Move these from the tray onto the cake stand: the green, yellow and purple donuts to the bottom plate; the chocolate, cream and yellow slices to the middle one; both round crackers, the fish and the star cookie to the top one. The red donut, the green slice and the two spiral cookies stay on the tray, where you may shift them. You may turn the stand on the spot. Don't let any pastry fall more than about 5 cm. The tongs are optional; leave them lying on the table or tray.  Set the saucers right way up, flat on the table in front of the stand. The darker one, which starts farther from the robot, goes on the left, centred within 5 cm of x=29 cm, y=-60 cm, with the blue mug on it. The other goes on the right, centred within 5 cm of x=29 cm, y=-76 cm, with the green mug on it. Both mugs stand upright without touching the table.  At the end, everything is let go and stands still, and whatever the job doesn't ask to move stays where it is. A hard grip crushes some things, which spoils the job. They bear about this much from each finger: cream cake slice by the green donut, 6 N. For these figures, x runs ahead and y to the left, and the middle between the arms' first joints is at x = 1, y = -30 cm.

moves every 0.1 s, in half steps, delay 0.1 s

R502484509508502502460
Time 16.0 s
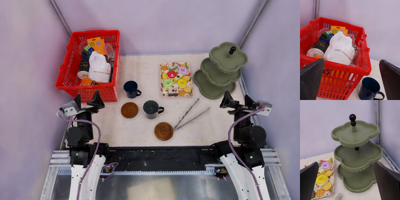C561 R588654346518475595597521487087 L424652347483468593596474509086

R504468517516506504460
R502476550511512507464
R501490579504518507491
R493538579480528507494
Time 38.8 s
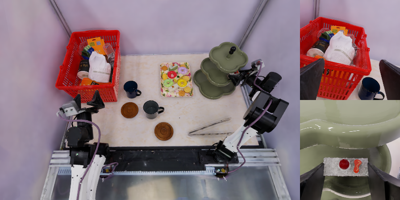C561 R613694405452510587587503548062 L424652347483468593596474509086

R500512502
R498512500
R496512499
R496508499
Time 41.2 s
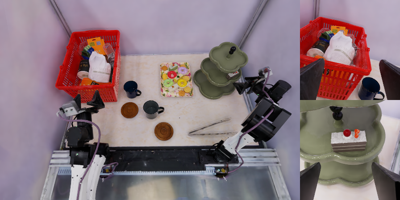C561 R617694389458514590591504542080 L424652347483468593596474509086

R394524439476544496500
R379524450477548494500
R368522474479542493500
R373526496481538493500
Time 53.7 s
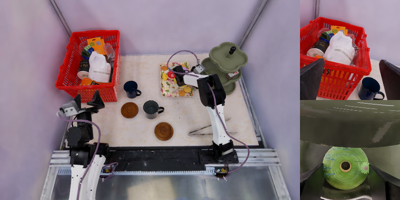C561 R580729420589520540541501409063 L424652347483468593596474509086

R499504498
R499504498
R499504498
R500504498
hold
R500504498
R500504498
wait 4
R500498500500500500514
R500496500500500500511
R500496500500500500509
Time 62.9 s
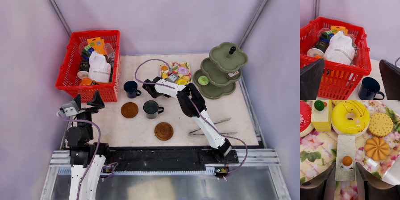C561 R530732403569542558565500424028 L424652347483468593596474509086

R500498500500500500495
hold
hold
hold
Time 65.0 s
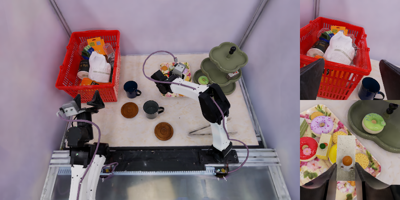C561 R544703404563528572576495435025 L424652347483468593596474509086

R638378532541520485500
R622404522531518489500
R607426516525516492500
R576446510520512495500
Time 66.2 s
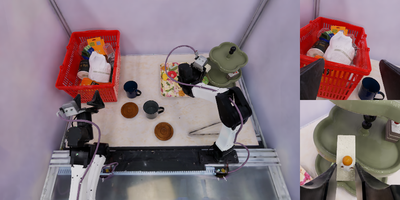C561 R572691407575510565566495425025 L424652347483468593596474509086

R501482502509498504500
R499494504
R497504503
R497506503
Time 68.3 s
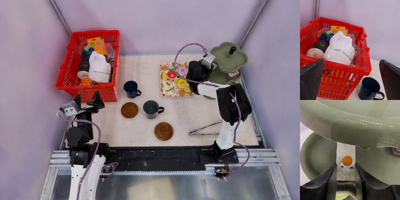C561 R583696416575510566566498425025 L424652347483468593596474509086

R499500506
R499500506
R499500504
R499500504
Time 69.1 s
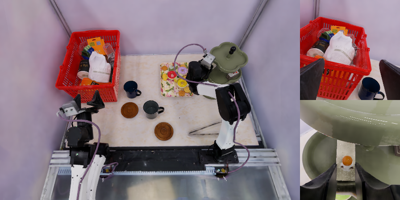C561 R583696416575509566566499425025 L424652347483468593596474509086

hold
R500498502500500500511
R500498502500500500511
R500498502500500500509
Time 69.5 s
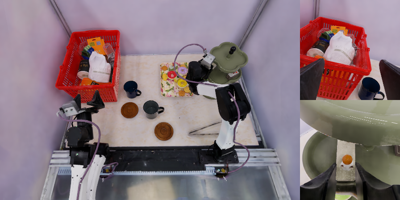C561 R583696416575509566566499425035 L424652347483468593596474509086

hold
hold
hold
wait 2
R495494486498502500500
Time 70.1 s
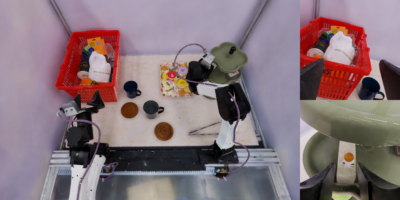C561 R583696417575509566566500425035 L424652347483468593596474509086

R490492473496506499500
R462488452496506499500
R435478430
R399480432498484508500
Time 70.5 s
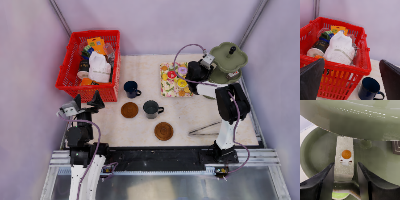C561 R580696414576510564565497424035 L424652347483468593596474509086

R381488440497464514500
R385518464489436518500
R388552487480412522500
R393580499470396520500
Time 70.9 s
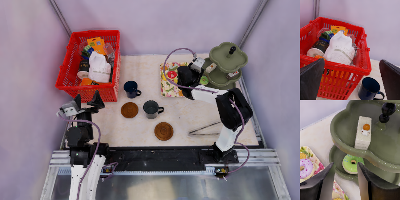C561 R562697408557517580581500442035 L424652347483468593596474509086

R390588502467388517500
R402580498468392513500
R410570497470398511500
R424552498477414509500
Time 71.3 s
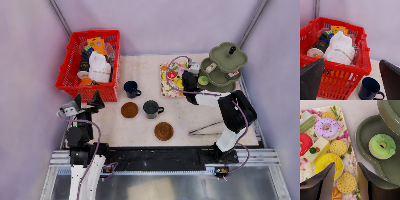C561 R551713409514538591599498485035 L424652347483468593596474509086

R439544497482430506500
R460538496487452501500
R476534498490470498500
R486520499494484499500
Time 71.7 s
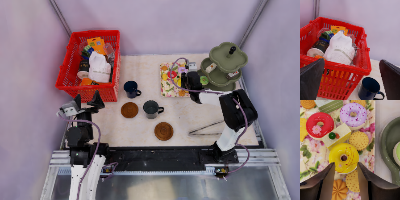C561 R546719410490546589599501510035 L424652347483468593596474509086

R490506500498490500500
R492496500502494500500
R494494501
R496494501
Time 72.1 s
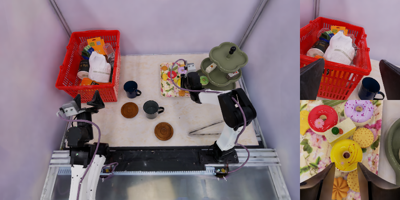C561 R545720409488547587599501513035 L424652347483468593596474509086

R496494501
R496494501
R498494501
R498494501
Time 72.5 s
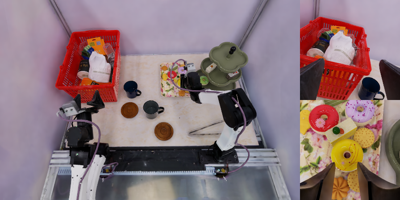C561 R545720409487547587599500514035 L424652347483468593596474509086

R498494501
R498494501
R498496500
hold
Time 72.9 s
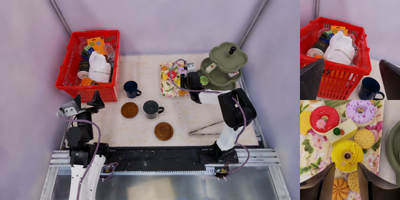C561 R544720410487546588599501515035 L424652347483468593596474509086

hold
hold
hold
hold
R500500498498500500540
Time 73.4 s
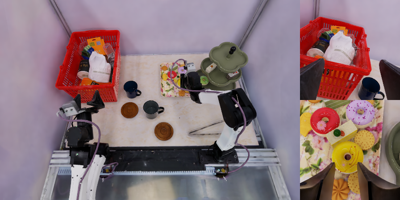C561 R544719410487546588599501515035 L424652347483468593596474509086

R500500498498500500540
R500500498498500500540
R500500498498500500513
R500502498498500500508
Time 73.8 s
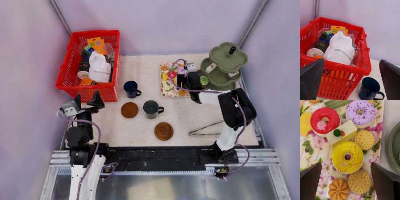C561 R544719410487546588599501515085 L424652347483468593596474509086

hold
hold
hold
R500504508502502500500
R497506520505502503500
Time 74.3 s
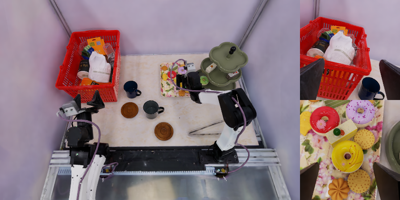C561 R544720410487546588599501515085 L424652347483468593596474509086

R497526538505504503500
R495548554507506504500
R497562553505506503500
R503562540505506503500
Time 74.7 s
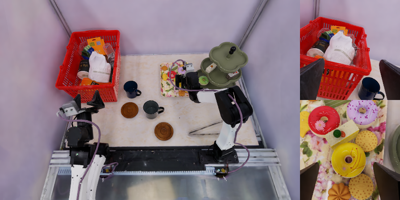C561 R543727413487547587599500514085 L424652347483468593596474509086

R506544526506506501500
R505528522505506503500
R506516518505506503500
R506508516505506503500
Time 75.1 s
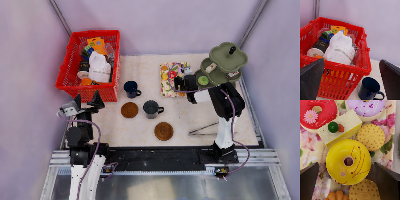C561 R543734414488549586599500514085 L424652347483468593596474509086

R506502516505506503500
R506502516505506503500
R507504514506506501500
R507504514504506501500
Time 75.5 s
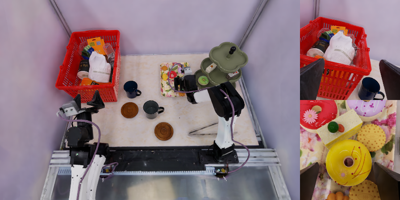C561 R543734414488548587599500514085 L424652347483468593596474509086

R507504512504504501500
R508498510
R506494510
R502494507
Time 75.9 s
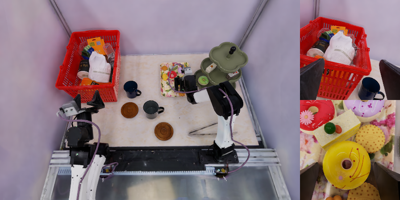C561 R544734416489547588599500512085 L424652347483468593596474509086

R497496503
R498500500
R499504498
R499504496
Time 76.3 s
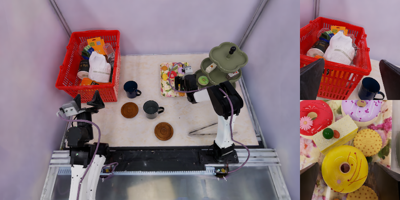C561 R544734417489546588599500512085 L424652347483468593596474509086

R499504496
R499504496
R499504496
R499504496
R499504496
R499504496
R499502498500500500470
R500500500500500500470
R498502500500500500478
R498500500500500500495
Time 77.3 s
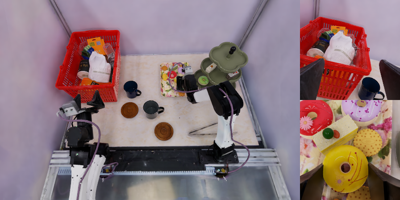C561 R544734417489546588599500512061 L424652347483468593596474509086

R500500500500500500495
R500502500500500500495
R498502500500500500505
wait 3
R504496493494500499500
R506492483490500498500
R509454482492500498500
R509416480494500499500
R511390472506500501500
R510374469521500505500
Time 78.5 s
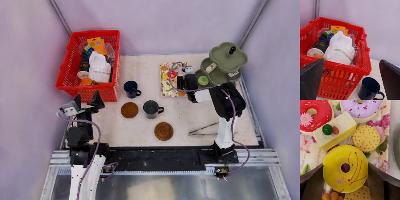C561 R545728414490548587599500512061 L424652347483468593596474509086

R517406447527494507500
R528450420526488504500
R555482400522476503500
R573480394522464501500
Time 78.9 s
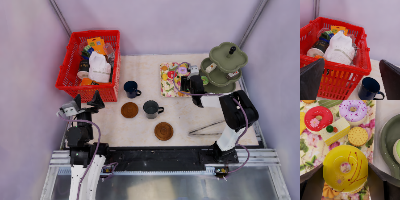C561 R550722402487542590599502514061 L424652347483468593596474509086

R599462401526458504500
R603448408530454505500
R600444420534448504500
R599452423534444502500
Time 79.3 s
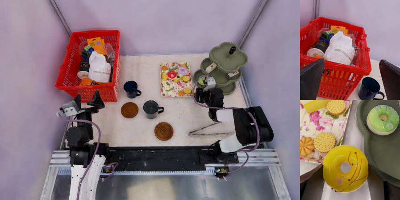C561 R572721387478535591598504522061 L424652347483468593596474509086

R610468445533446500500
R619480461531448499500
R618498496527452500500
R623506528524456502500
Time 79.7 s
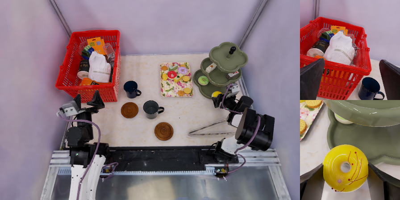C561 R599721381470527592595507529061 L424652347483468593596474509086

R601504550523462499500
R582504553521470499500
R546500538515476498500
R526500527511482498500
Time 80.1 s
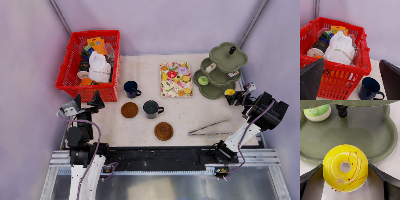C561 R617725391462520590592506538061 L424652347483468593596474509086

R510494511509486498500
R500492500506488499500
R495492495506488499500
R494490492504490499500
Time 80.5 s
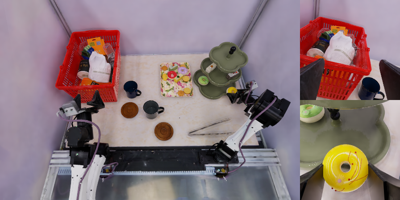C561 R619725393460519590592505540061 L424652347483468593596474509086

R495490495504490499500
R495490495504490499500
R495492495504492501500
R495496495
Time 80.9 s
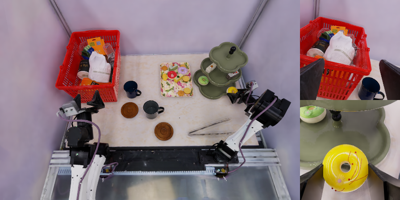C561 R619724393458517589591503542061 L424652347483468593596474509086

R493500494
R495502497
hold
hold
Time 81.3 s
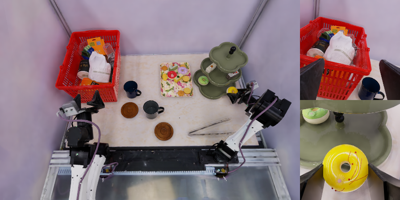C561 R618724392456516588590503544061 L424652347483468593596474509086

hold
R501502513498504500500
R500500527498508500500
R491500555500508500500
R482500580500508498500
R475510586503504497500
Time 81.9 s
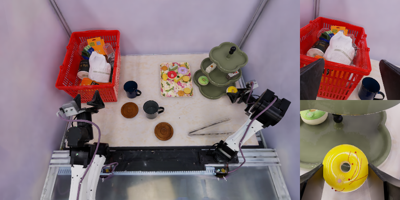C561 R617724396457517589590504543061 L424652347483468593596474509086

R477518577503504497500
R490526551502506499500
R496530532500506500500
R503518519502506499500
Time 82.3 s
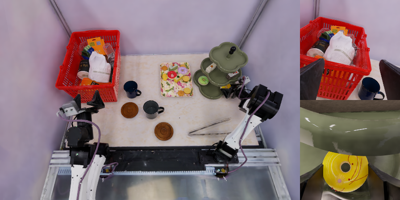C561 R612729404454518587589505546061 L424652347483468593596474509086

R504504517503506497500
R504496516503506497500
R504494516502506499500
R505494514502506499500
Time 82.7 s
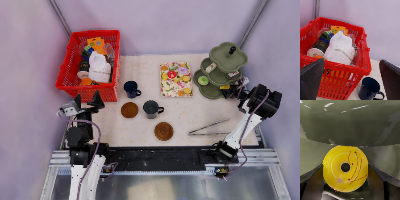C561 R612730404455518587589505545061 L424652347483468593596474509086

R505494514502506499500
R505496514
R502496511
R499498506
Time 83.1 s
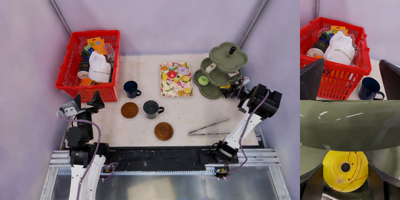C561 R613730406457517589590504543061 L424652347483468593596474509086

hold
hold
hold
hold
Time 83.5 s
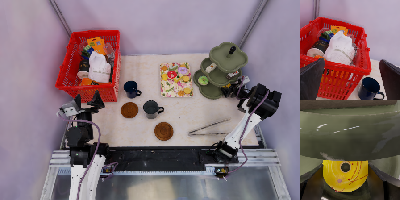C561 R613730406458517589590504542061 L424652347483468593596474509086

R499504498
hold
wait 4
R499500498500498500523
R499500498500498500523
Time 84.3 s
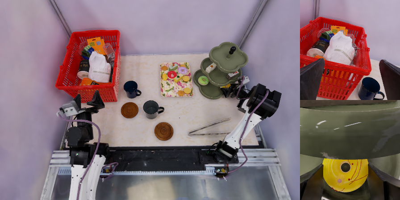C561 R613730406458517589590504542064 L424652347483468593596474509086

R498500500500498500519
hold
hold
hold
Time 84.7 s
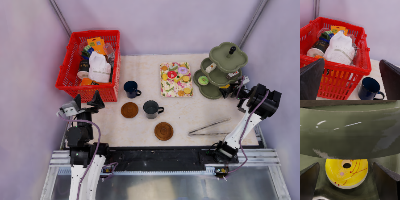C561 R613730406457517589590504543083 L424652347483468593596474509086

hold
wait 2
R500496484500496500500
R501492469498492500500
R514488435498492501500
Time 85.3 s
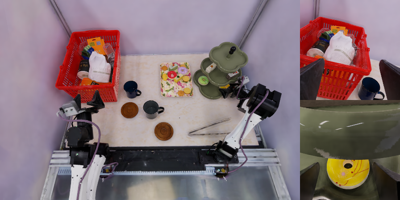C561 R612730405455517588589504545083 L424652347483468593596474509086

R530482404498494501500
R527466389498500501500
R514454392498502501500
R454444409491498502500
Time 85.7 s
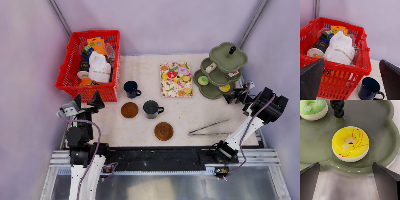C561 R617728392456518588590507543083 L424652347483468593596474509086

R410436420489494503500
R378430427485494502500
R366428432483496502500
R365436453482506498500
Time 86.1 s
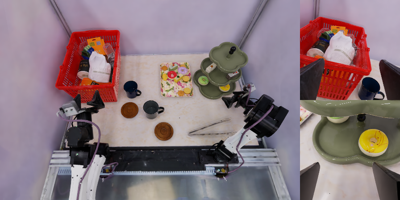C561 R603715381452520585588506548083 L424652347483468593596474509086

R373446471481516493500
R376466509485526494500
R379480538489534495500
R384518570486536499500
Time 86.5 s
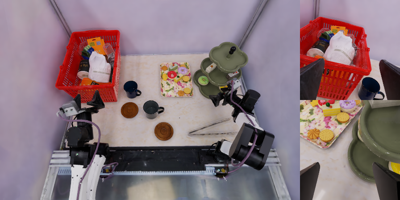C561 R577703380450524583586499551083 L424652347483468593596474509086

R395538594486538499500
R412552616484534496500
R420544635487530493500
R430516652494524492500
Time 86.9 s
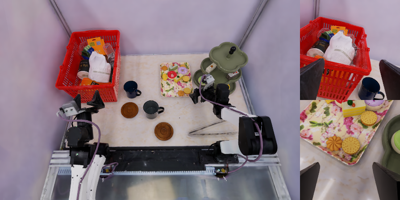C561 R554716391453540579587505550083 L424652347483468593596474509086

R433506655498516493500
R451494642499512496500
R464498621497510495500
R483496586499508498500
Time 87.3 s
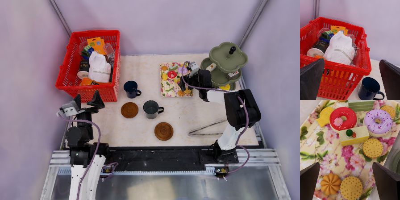C561 R543718414455543579588503548083 L424652347483468593596474509086

R491492562500508498500
R498492533502508500500
R503492519502508500500
R505492512502508500500
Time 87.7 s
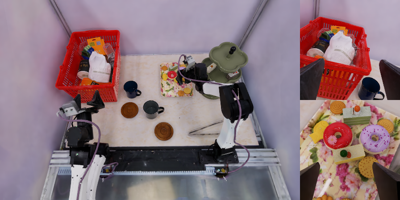C561 R541718420456543579588502548083 L424652347483468593596474509086

R505492512502508500500
R503490511502508500500
R505490512502508500500
R504490509502506500500
R502494507
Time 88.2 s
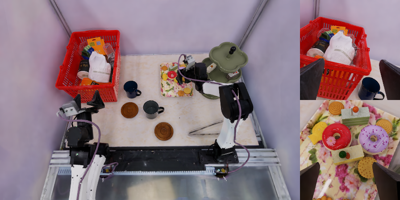C561 R541717421457543580589502546083 L424652347483468593596474509086

hold
hold
hold
hold
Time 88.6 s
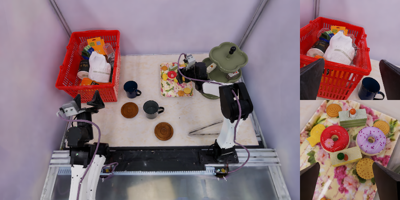C561 R542717422458543580589502545083 L424652347483468593596474509086

hold
R496506507502500499500
R492512515
R485532529
R478544540
R481550536506502499500
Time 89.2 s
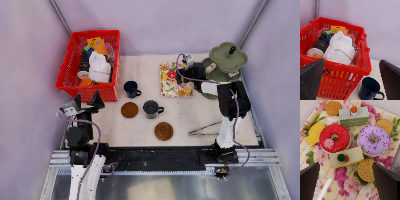C561 R540722424459545579589502545083 L424652347483468593596474509086

R486548525508502502500
R495532513508502502500
R498520510508500502500
R501504506506500501500
